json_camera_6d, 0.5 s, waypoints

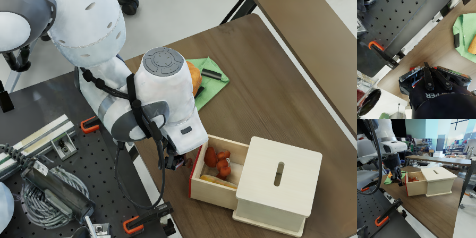R 6 89 1374, 9 55 83, 30 -81 50, 0. Camera 1265, 1 -53 -85
{"arm": {"position": [0.006, 0.089, 1.374], "rotation": [-0.950, -0.204, 0.236, 0.299, -0.812, 0.502], "gripper": 0.000}}

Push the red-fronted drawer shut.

{"arm": {"position": [0.078, 0.109, 1.365], "rotation": [-0.942, -0.154, 0.297, 0.292, -0.812, 0.505], "gripper": 0.000}}
